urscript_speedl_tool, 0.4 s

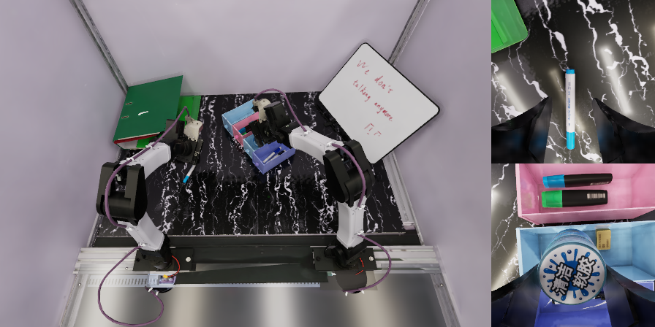R 31 854 644, -40 67 62, 85 1 53, 62. L -251 896 578, 21 82 53, 92 1 -38, 44. Camera 955, -4 85 52, 100 4 0

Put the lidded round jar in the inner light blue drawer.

speedl(in_tool([-0.014, 0.001, 0.021, 0.00, -0.16, 0.00]), a=5) # right
rq_move(192) # right
speedl(in_tool([0.000, 0.000, 0.000, 0.00, 0.00, 0.00]), a=5) # left
rq_move(121) # left
